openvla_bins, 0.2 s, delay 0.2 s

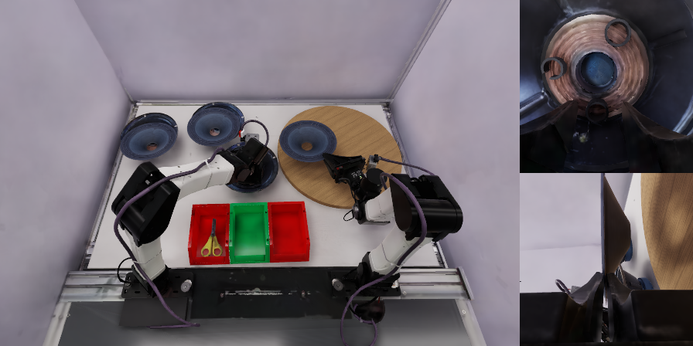R 227 -55 878, -36 -75 56, 5 58 81, 2. L -41 12 916, 6 -8 100, 100 6 -5, 45. Camera 856, 0 -51 -86

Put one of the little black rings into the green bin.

128 128 128 128 128 128 0 128 128 127 128 128 128 131
